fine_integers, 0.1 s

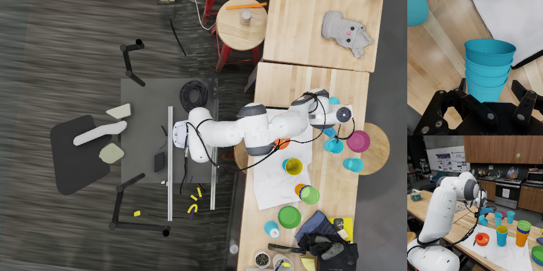R 648 120 38, 4 9 -99, -79 61 2, 88. Camera 54 -4 2015, -2 0 -100, 100 0 -2
64753,12028,3790,-13426,27509,996,8820

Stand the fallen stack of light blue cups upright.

65630,12107,2626,-13338,27536,724,8816
